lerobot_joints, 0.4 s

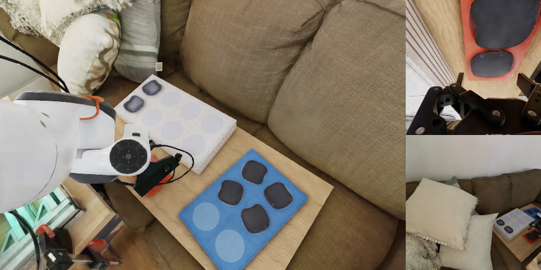R joints -73 65 22 -138 -15 176 -131, 283 -89 233, 4 52 -85, -100 6 -1, 87. Camera 278 -518 880, 30 42 -86, 70 -71 -11
{"j1.pos": -72.5, "j2.pos": 65.1, "j3.pos": 21.7, "j4.pos": -138.5, "j5.pos": -14.8, "j6.pos": 175.8, "j7.pos": -130.6, "grip.pos": 99}

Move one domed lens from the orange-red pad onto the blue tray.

{"j1.pos": -38.9, "j2.pos": 58.0, "j3.pos": 9.6, "j4.pos": -149.1, "j5.pos": -3.1, "j6.pos": 202.3, "j7.pos": -117.2, "grip.pos": 100}
